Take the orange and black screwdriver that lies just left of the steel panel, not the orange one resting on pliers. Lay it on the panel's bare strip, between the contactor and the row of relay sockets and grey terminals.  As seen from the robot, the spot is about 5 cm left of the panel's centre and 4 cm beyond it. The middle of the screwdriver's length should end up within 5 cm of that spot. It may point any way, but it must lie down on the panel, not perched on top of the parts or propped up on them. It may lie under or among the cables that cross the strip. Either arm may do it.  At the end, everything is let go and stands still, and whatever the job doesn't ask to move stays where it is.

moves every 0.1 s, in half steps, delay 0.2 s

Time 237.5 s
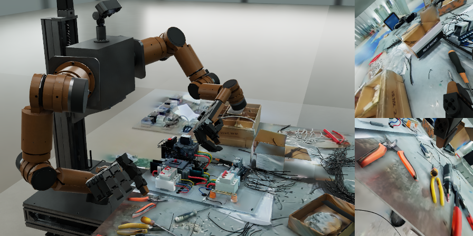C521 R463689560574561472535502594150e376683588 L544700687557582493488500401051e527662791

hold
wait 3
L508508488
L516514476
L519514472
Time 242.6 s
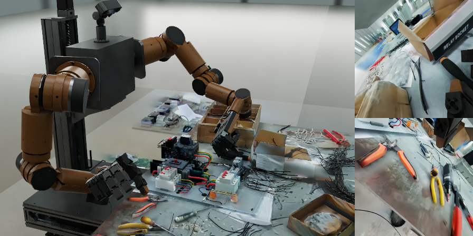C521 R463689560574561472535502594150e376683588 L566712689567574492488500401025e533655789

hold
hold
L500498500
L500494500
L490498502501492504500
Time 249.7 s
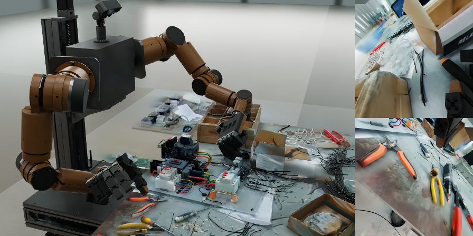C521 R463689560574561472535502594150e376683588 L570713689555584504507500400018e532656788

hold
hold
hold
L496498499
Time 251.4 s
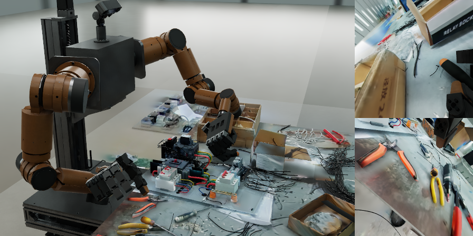C521 R463689560574561472535502594150e376683588 L556712690554584512521501402017e521670796

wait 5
L500500500500500500515
L500498500500500500515
L500494502500500500516
L500488502500500500511
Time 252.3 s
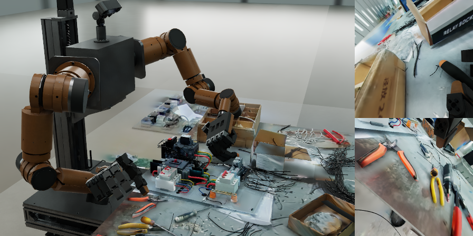C521 R463689560574561472535502594150e376683588 L556712690554584512521501402035e522669796

L511490502498512502507
L523494501497522505500
L529494502499522506500
L531494502499522506500
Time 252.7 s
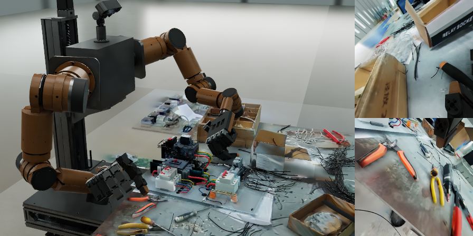C521 R463689560574561472535502594150e376683588 L559711691553585505509500400047e526664793

L529496500499510504500
L522500500
L510500500
hold
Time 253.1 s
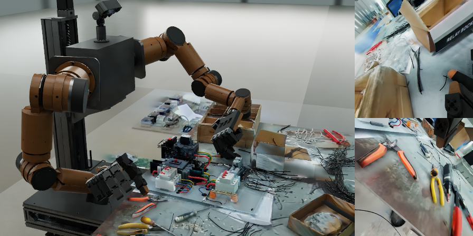C521 R463689560574561472535502594150e376683588 L564711691551586501502500400047e532658790

hold
hold
L502502500500500500493
L502504500500500498493
L500504500
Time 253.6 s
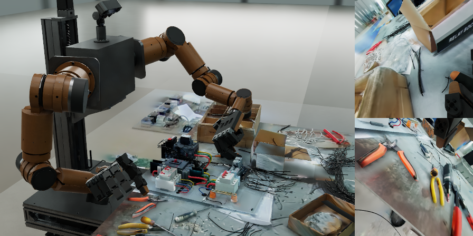C521 R463689560574561472535502594150e376683588 L565711691551586501502500400040e532657790

L498506502
L498504502
hold
L500502500
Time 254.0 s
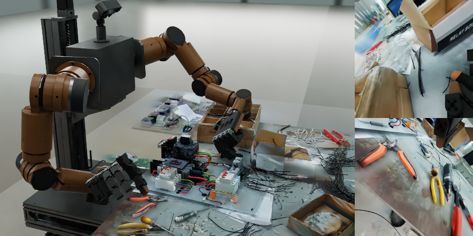C521 R463689560574561472535502594150e376683588 L565712691552586501502500400040e532657790

L500504498
L500506500
L500500500
L500500500
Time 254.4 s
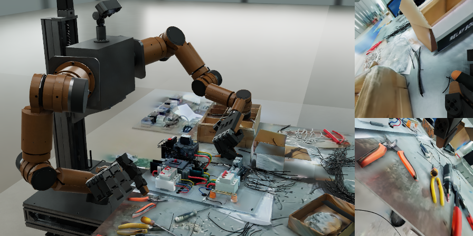C521 R463689560574561472535502594150e376683588 L565712691552585501502500400039e532657790

hold
L500500500
L500498500
hold
hold
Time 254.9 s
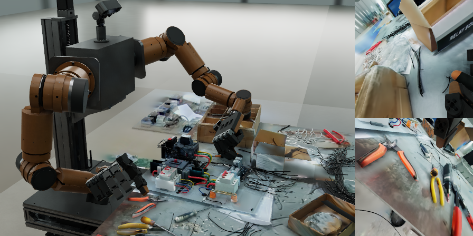C521 R463689560574561472535502594150e376683588 L565712691552586501502500400040e532657790

hold
L500498500500500500487
L500498498500500500487
L500500498500500500473
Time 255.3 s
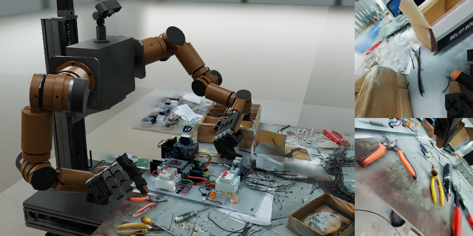C521 R463689560574561472535502594150e376683588 L565712691552586501502500400030e532657790

L500500500500500500476
hold
hold
L500476502500494502500
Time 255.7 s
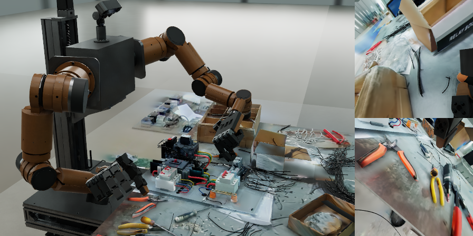C521 R463689560574561472535502594150e376683588 L565712691552586501502500400000e532658790

L499454506500488502500
L501458506499476504500
L501468504499462506500
L498480502500454508500
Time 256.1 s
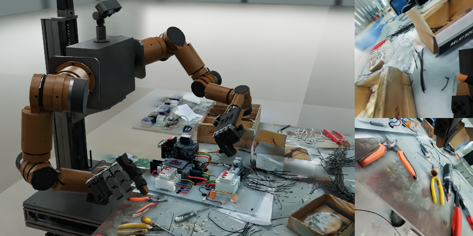C521 R463689560574561472535502594150e376683588 L565703692547588509518501402000e529663793

L496486501498452509500
L493492493498452509500
L489498486500450510500
L484502481500452510500
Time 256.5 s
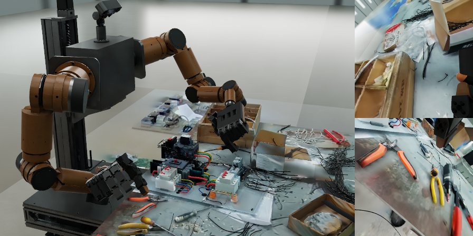C521 R463689560574561472535502594150e376683588 L564701691532591525555503416000e519670795

L481504477498454509500
L470508461499466506500
L458510445501478504500e459484459
L458508445499484504500e480482471
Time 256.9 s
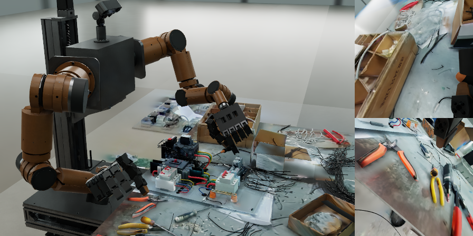C521 R463689560574561472535502594150e376683588 L560702686519593532576507436000e508672789

L463508450500492500500
L470508461500494500500
L476504472
L489502486e514494499
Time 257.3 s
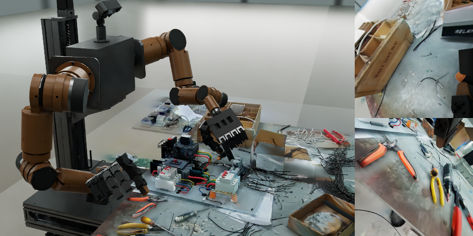C521 R463689560574561472535502594150e376683588 L552704675514593533582508443000e502669783

L497500496e522498506
L504500501
hold
hold
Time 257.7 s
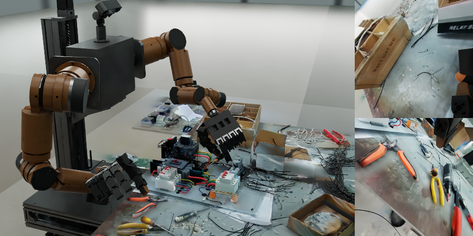C521 R463689560574561472535502594150e376683588 L550704673514593533582508443000e500667780

L496512493500488502500
L493522487500480502500
L492522489500488500500e490494492
L494522493e517498505
L502510498502500498528
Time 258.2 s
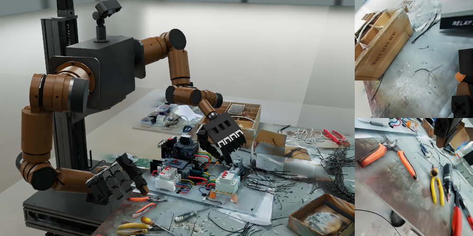C521 R463689560574561472535502594150e376683588 L549708671509594534587510452000e497666779

L500500500500500500528
L500496500500500500522e528498507
L500494500500500500510e532496508
L504492501502500498505
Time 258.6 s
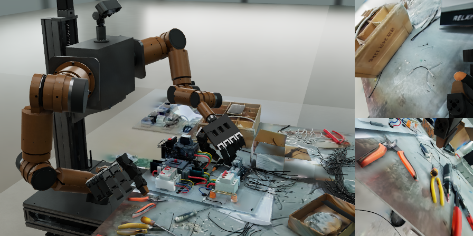C521 R463689560574561472535502594150e376683588 L549709671508594534587510452037e499666779

hold
L508502517498512500500
L515506536498522500500e589518568
L521510543498522502500e594510571
